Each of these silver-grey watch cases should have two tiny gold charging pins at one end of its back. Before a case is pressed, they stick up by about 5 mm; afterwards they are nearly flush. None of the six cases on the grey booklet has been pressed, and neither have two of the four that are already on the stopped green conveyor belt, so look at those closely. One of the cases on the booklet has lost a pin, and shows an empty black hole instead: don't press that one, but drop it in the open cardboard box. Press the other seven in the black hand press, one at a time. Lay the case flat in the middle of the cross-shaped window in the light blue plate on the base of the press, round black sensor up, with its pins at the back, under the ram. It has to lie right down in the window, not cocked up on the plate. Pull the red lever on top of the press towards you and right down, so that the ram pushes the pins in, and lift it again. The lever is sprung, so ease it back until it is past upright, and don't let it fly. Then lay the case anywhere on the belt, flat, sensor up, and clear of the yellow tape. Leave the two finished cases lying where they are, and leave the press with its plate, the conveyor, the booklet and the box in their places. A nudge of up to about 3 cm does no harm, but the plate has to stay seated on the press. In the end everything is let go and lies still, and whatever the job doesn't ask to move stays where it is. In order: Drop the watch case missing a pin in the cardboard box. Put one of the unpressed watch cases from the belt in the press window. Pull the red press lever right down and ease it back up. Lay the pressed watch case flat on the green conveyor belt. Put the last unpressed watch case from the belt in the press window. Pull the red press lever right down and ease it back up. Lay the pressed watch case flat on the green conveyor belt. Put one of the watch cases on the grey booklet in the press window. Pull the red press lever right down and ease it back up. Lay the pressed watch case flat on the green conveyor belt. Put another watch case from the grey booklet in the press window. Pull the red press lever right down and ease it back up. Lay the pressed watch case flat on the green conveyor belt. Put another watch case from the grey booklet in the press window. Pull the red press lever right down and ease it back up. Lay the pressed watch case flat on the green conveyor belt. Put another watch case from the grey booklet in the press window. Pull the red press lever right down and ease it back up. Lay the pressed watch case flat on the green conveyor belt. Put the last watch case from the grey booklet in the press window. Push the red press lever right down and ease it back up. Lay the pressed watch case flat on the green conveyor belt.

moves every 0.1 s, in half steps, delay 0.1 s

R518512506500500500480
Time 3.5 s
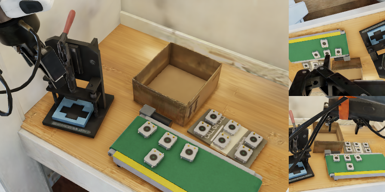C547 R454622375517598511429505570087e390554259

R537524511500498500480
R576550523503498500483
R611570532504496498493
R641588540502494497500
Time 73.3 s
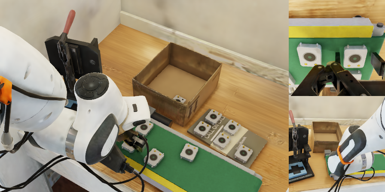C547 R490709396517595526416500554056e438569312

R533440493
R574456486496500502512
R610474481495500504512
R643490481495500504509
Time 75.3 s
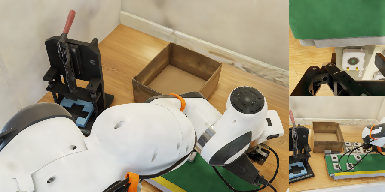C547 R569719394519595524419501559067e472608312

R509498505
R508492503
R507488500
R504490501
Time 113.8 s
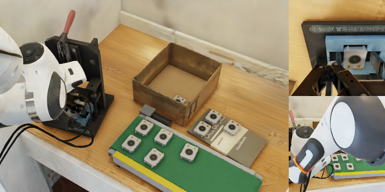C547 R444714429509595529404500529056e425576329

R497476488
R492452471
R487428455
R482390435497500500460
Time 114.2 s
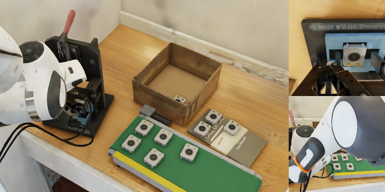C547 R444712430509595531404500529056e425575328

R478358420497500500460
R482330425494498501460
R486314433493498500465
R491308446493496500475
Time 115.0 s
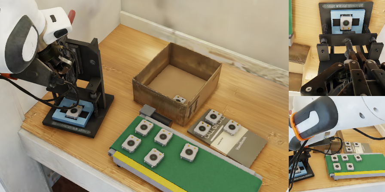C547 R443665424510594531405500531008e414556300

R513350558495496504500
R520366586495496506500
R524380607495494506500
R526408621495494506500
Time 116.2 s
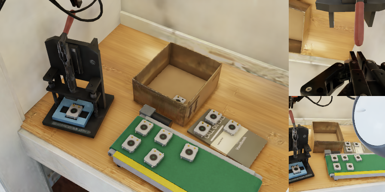C547 R454637458509595530405499530008e424568320

R493548512
R490530497
R485516481
R480490457
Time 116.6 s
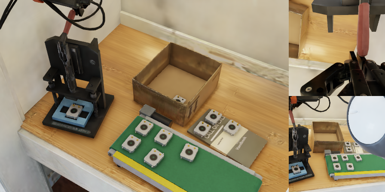C547 R454644459508595529404499530008e425570323

R473468436
R470452411
R464446386
R459454366
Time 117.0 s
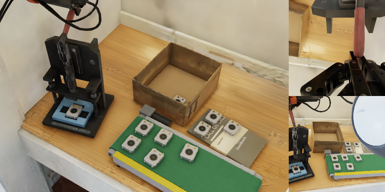C547 R452640456510595531404500529008e423567318

R456466353
R453490348495498504500
R454510346493496502500
R455532352493496502500
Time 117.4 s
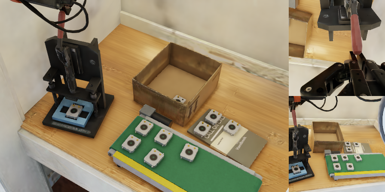C547 R448632444510594532405500531009e417559306

R457548359493496502500
R459564366492496504500
R460576371492496504500
R463588381494496505500
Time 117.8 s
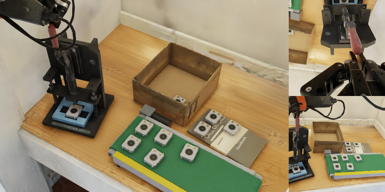C547 R444635428511594531405501531009e410554293

R466594390495496504500
R470600404496496502500
R473602417
R479604436
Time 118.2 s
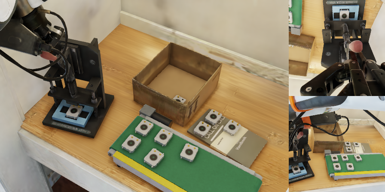C547 R441645419511595531405501531009e407553288

R485602451
R492594471
R497588488495496504500
R500578500495498504500
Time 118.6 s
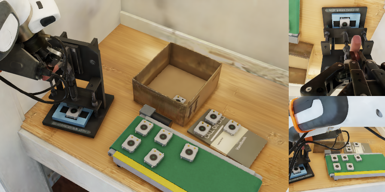C547 R440656416510594531405500530009e407553289

R503572510
R503562512
R503554512
R503542510
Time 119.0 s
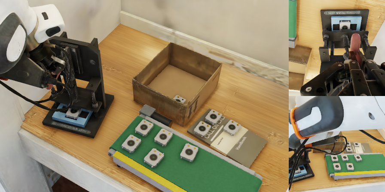C547 R440663417509595531404500529009e410554293

R502532504
R500526503
R500522500
R500520500
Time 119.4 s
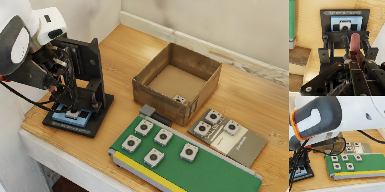C547 R440665418509595530404500529009e411554295

R500520500
R500520500
R500518497
R498514496
R498514496
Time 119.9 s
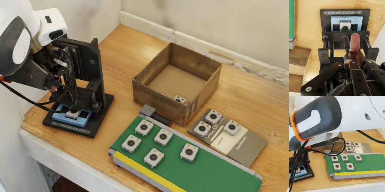C547 R441666419509595530404500529009e411554295

R498514496
R498514496
R498514496
R498514496
R498514496
R498514496
R498514496
R498514496
R495500486
R492484474
R488458460
R484432445
R486398456
R490374470
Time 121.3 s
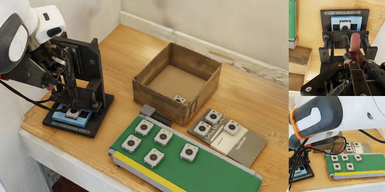C547 R440662417509595530405500530009e410554293

R500370503
R508376529
R514400554495494504500
R520422569494494505500
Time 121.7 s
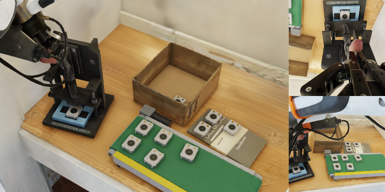C547 R441643421511594532405501531009e407553288

R524444584492494504500
R528458595492494504500
R529472600493496502500
R530482599493498502500
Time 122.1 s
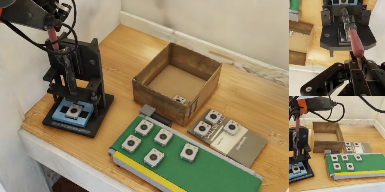C547 R445635434510594533405500530009e412555297

R525494585492498501500
R522500570492498501500
R515500549492498501500
R512498534492500501500
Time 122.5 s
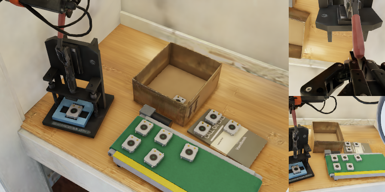C547 R450636448508594533404498529009e420561310

R505486514491500498540
R500476497491500498540
R492466474492498497540
R483460459494498498540
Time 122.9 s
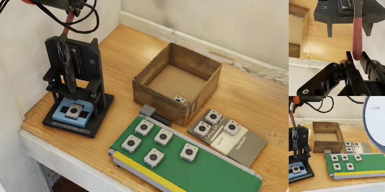C547 R452639453508595532405498530025e423565315

R473470434497498498540
R465486408497498498540
R451512367497498498533
R442532339500498500524
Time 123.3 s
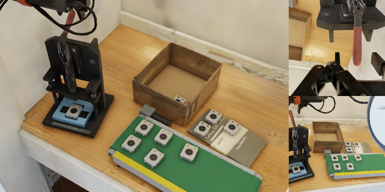C547 R450640446509595529404500530066e420562310

R440562335502498501515
R446586337503498500506
R460618371
R471640402
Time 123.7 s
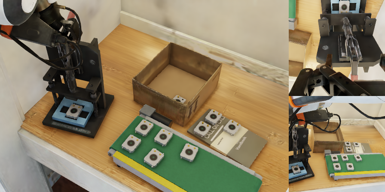C547 R444652431509596528405500530081e415557302

R482656438
R494662465
R502658491
R507652510
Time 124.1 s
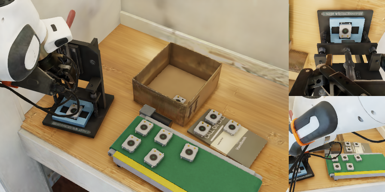C547 R441678421508595529404500529081e417558304

R511636529
R511620541
R512592550
R514570554
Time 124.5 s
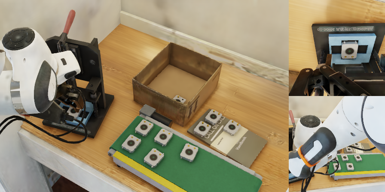C547 R442702422507596528404498529081e425567317

R515546547
R514532538
R512518530502500494500
R511508521502500494500
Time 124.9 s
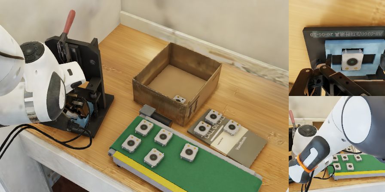C547 R442713426506596528404498529081e428574326

R511494519504500495500
R511484516504500495500
R511478516504500495500
R512476514504500495500
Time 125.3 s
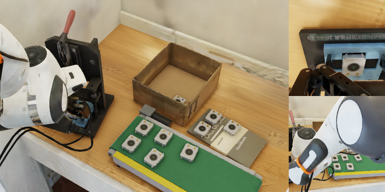C547 R442717427506596528404498529081e428577329

R510476513504500495500
R509476512504500495500
R508478509
R505482504
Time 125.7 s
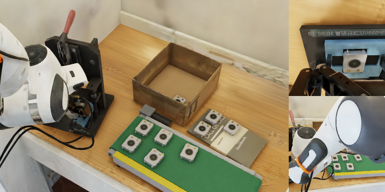C547 R443715429507595529404499529081e428577329

R501486498
R501490496
R500494493
R499498492
